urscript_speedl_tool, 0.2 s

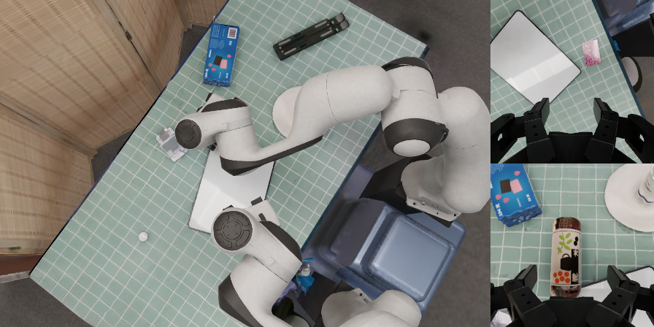R -65 1225 340, 21 92 35, 85 1 -53, 85. L -8 1059 6, 5 100 -1, 48 -3 -88, 55. Camera 1371, 0 99 17, 100 0 0

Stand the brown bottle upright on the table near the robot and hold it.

speedl(in_tool([-0.009, -0.014, -0.001, 0.00, -0.08, 0.00]), a=5) # right
rq_move(1) # right
speedl(in_tool([0.000, 0.000, 0.000, 0.06, -0.06, 0.05]), a=5) # left
rq_move(91) # left
